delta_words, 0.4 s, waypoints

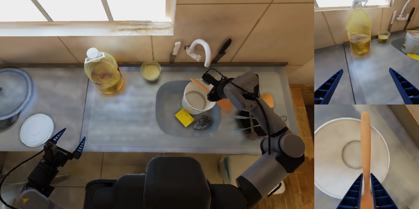R 269 917 352, -15 95 27, 64 -11 76, 18. L -409 817 114, 37 27 89, 92 1 -39, 101. Camera 999, -3 95 30, 100 3 0

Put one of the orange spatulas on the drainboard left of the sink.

R up 10 near 1 tipaway 0 close 18
